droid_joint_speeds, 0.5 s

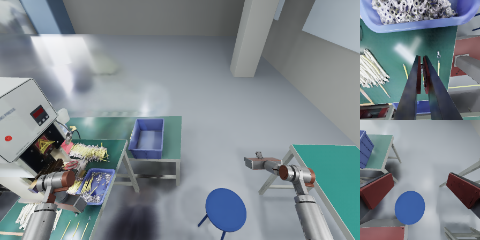R joints 109 -76 -86 -78 16 53 -8, 605 -441 167, 71 -3 -70, 0 -100 3, 84. L joints -90 -92 80 -97 2 98 21, 357 529 67, -1 0 -100, -18 -98 0, 3. Torso joints 308. Base. Camera 59 2 955, 75 -1 -66, 0 -100 0

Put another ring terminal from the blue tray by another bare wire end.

[0.00, 0.00, 0.00, 0.00, 0.00, 0.00, 0.00, 0.00, 0.02, 0.00, 0.00, 0.28, -0.01, -0.29, 0.00, 0.99, 0.000, 0.000, 0.000, 0.000]
